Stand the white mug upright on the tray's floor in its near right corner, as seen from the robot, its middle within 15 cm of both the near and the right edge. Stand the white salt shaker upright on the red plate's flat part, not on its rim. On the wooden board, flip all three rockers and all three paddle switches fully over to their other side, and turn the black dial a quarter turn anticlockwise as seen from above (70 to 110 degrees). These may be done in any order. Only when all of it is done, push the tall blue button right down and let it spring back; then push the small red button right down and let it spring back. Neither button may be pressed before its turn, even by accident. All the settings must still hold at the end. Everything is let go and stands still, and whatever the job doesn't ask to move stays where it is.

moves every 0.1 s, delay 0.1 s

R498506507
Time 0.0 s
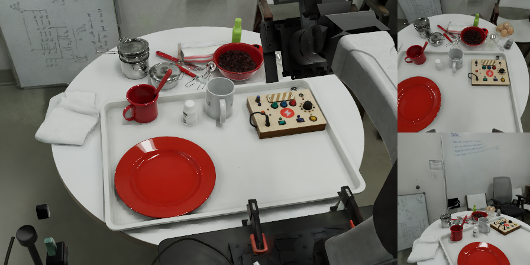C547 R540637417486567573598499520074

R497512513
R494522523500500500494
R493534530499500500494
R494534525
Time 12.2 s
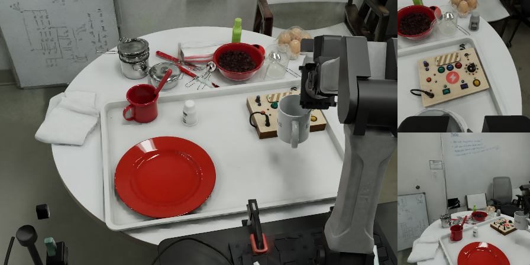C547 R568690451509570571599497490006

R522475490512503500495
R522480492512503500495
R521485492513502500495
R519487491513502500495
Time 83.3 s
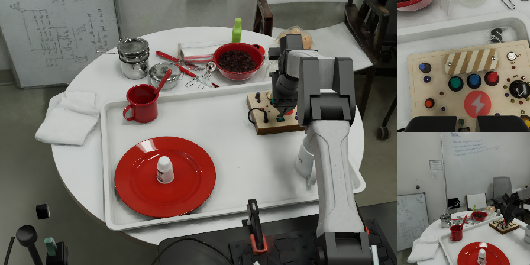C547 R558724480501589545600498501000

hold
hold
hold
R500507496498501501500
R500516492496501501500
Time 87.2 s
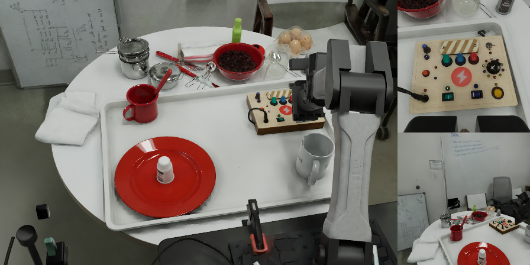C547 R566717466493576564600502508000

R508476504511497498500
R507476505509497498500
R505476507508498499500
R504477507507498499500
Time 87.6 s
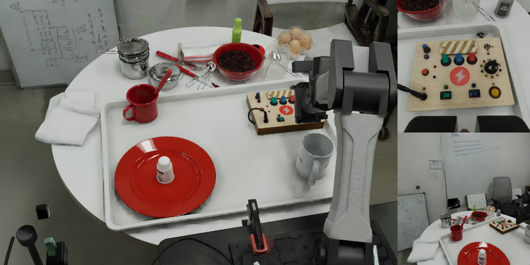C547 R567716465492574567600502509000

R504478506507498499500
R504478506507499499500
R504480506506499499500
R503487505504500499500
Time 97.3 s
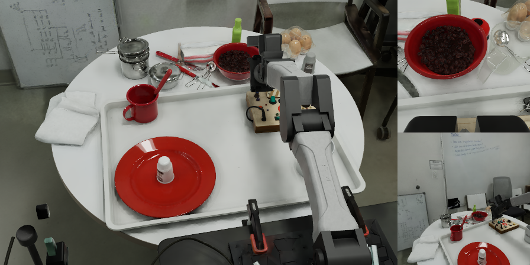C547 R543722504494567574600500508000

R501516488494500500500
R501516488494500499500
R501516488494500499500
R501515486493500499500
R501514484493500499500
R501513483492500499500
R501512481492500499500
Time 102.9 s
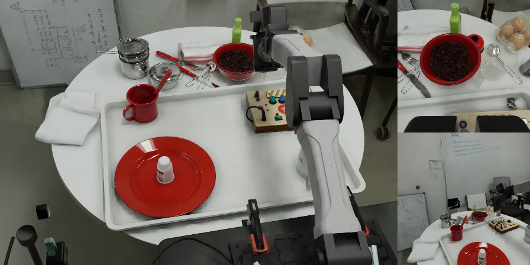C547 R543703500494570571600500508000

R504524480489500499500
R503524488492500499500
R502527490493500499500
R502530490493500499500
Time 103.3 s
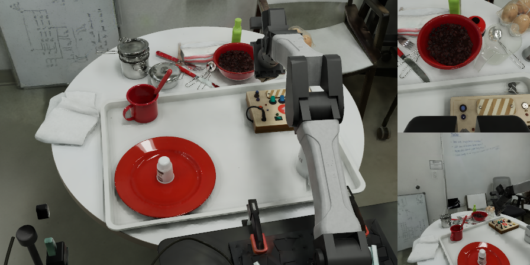C547 R544706496495576565600500508000

R503531491493500500500
R503536490492500500500
R503538489492500500500
R502540488492500500500
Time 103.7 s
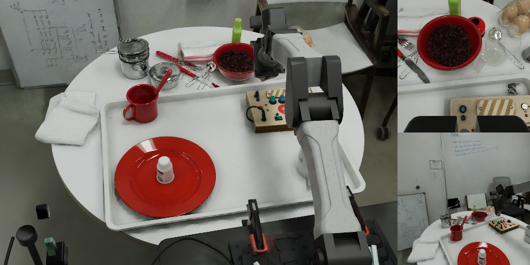C547 R544706496495576565600500508000

R502541488492500500500
R501541489492500500500
R501539489492500500500
R501534490493500500500
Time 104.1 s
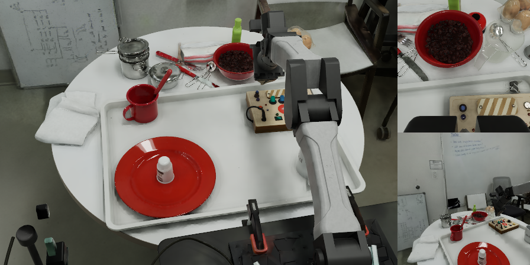C547 R544709496495577564600500508000

R502529490493500500500
R502526491494500500500
R502527491494500500500
R502529489493500500500
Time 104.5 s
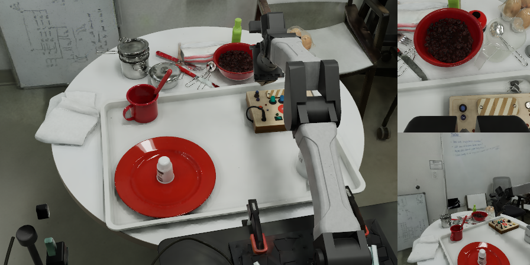C547 R544710496495577563600500508000

R501527489494500500500
R501519491495500500500
R501508496
hold
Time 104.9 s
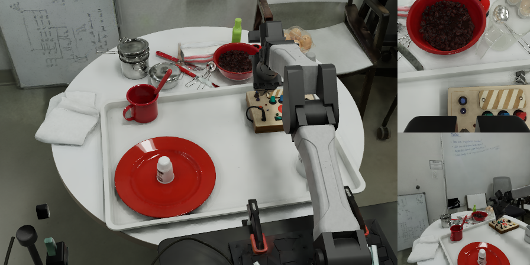C547 R544717493495581559600500508000

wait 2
R501504499
R500508498499500500500
R499512497
R498512498498500500500
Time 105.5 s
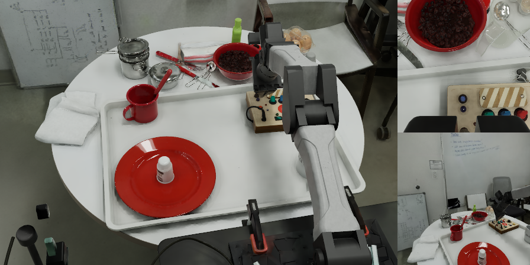C547 R544718492496581558600500508000

R498512498
R497510498
R497507498499499500500
R497505499
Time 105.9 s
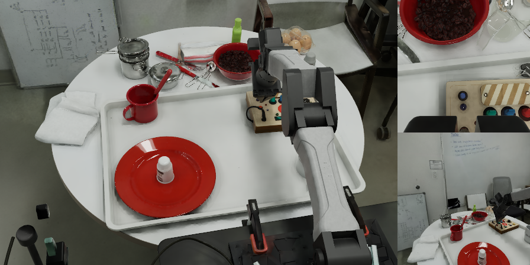C547 R544722491496582556600500508000

R497507498499499500500
R497507498
R497507498
R497504500
R497501501
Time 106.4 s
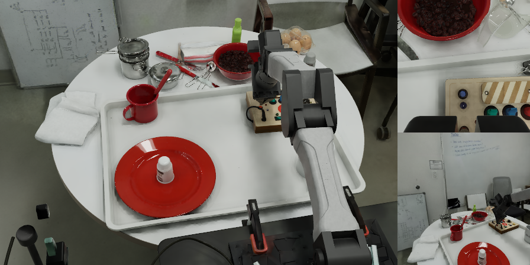C547 R544724491496583555600500508000

R497499501
R497498501
R498497502
R499497502
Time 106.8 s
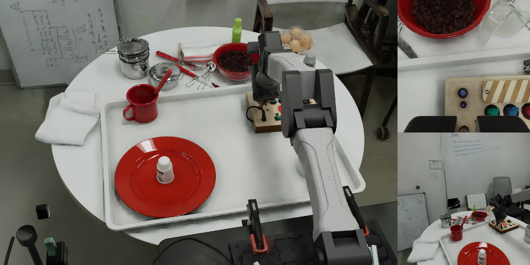C547 R544724490496583555600500508000

R499497502
R499497502
R499497502
R500497502
R500498501
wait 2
R500503500
R500507500
R500510498499500499500
R500513496
R501515495497500499500
R501517494497500499500
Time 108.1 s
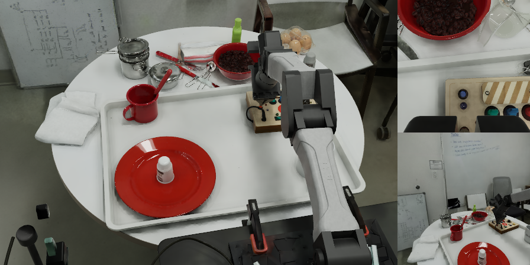C547 R544724491496583556600500508000

R501519492496500499500
R501518490496500499500
R501518490496500499500
R501518490496500499500
R501518490496500499500
R501518490496500499500
R501518490496500499500
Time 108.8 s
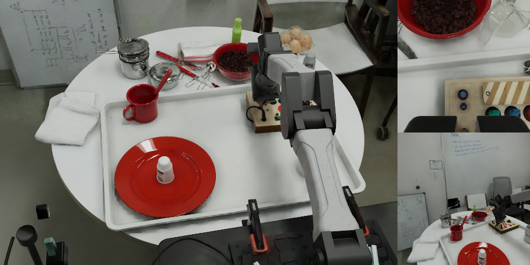C547 R544726491496583556600500508000

R501516490496500499500
R501515490495500499500
R501515490495500499500
R501515490495500499500
R501515490495500499500
R501515490496500500500
R500514491496500500500
R500514490496500500500
R501514490496500499500
R501515490496500499500
R500514490496500500500
R500516489495500500500
R501517489495500500500
R501517489495500500500
R501517489495500500500
R501517489495500499500
R501516489495500499500
R501517489495500499500
R500517489495500500500
R500516489495500500500
R500517489495500500500
R501517489495500500500
R501517489495500500500
R501517489495500500500
R501517489495500499500
R501516489495500499500
R501516489495500499500
R501516489495500500500
R500500495498500500500
R499484502501500500500
R499471506503500500500
R499458510506500501500
R499446514508500501500
R498433517510500501500
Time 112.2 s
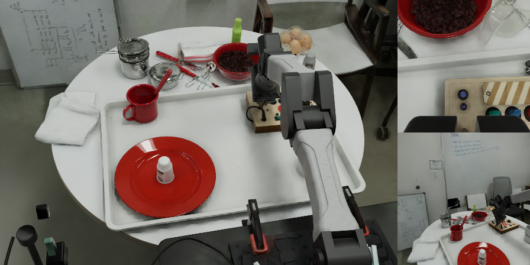C547 R544726491496583556600500508000

R498422520512500501500
R498426521513500501500
R498431522513500501500
R498426524515500501500
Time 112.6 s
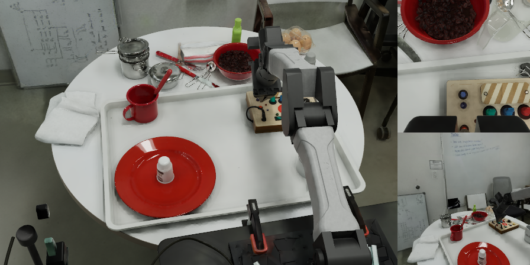C547 R544720491496582556600500508000

R498421524515500501500
R498426522515500501500
R498430521514500501500
R498421523516500501500
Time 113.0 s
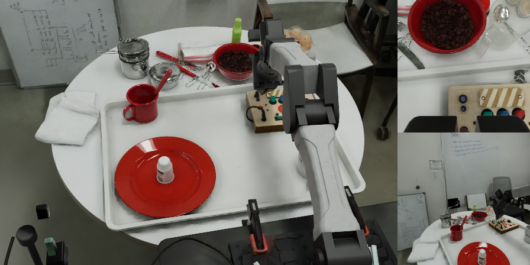C547 R544715493495581559600500508000

R498429521515500501514
R502434516513500501507
R506439512512501501506
R511443504511501501500
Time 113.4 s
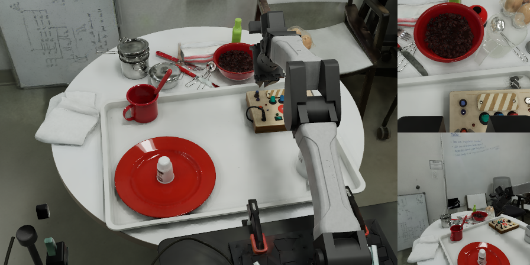C547 R544709494495579561600500508006

R515444500510500501510
R523441494510500501522
R529437494512501501519
R527436497513501501506
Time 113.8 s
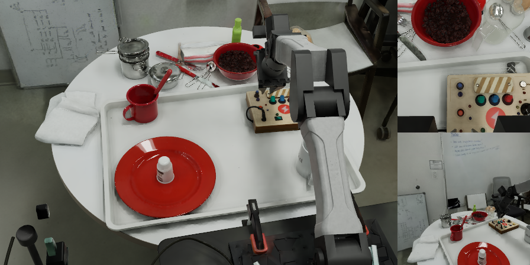C547 R547709485495583556600500508023

R527436498514500501515
R525438497513499501516
R523443492512498501508
R517447501512499500500
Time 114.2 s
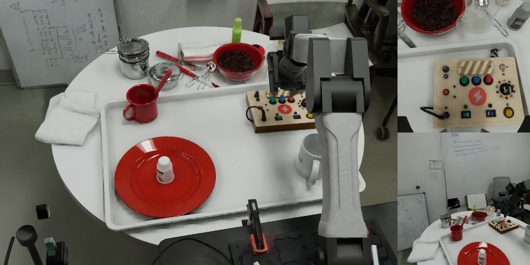C547 R556704477496584554600500507043

R515449503512499500512
R513451505512499500512
R513452501511499500506
R514452503511499500500
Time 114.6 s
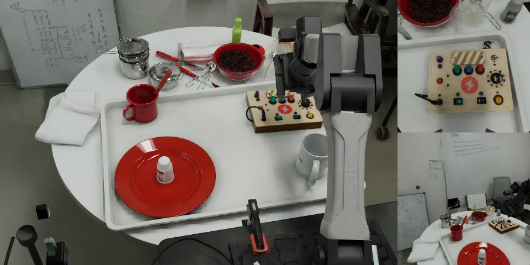C547 R560702471495585553600501508055

R514451507512500500500
R510453510512499500500
R508455510512499500506
R507456510512499500506
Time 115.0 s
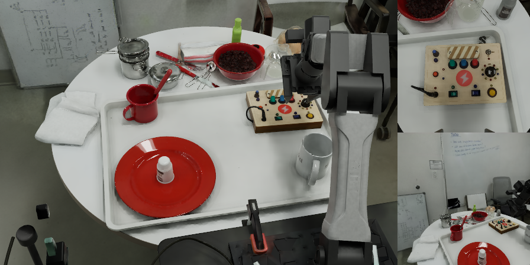C547 R563701468495585553600501508055

R508456508511500500500
R510455509512500500500
R510454509512500500500
R508455511512500499500
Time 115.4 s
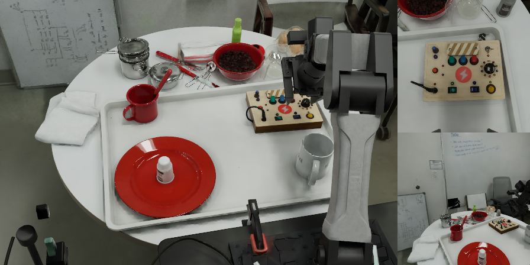C547 R565700466494585552600502509060

R506456514512500499500
R504458515512500499500
R503458515512500500500
R503458515512500500500
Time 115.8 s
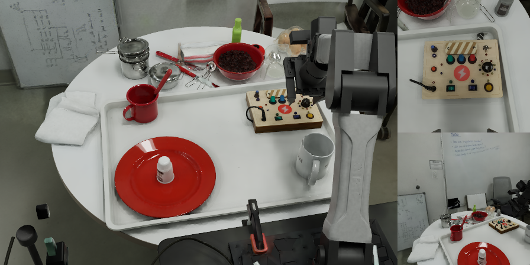C547 R565700466494585552600501509060

R503458515512500500500
R504461514511501499500
R504469512509501499500
R503482507505501500500
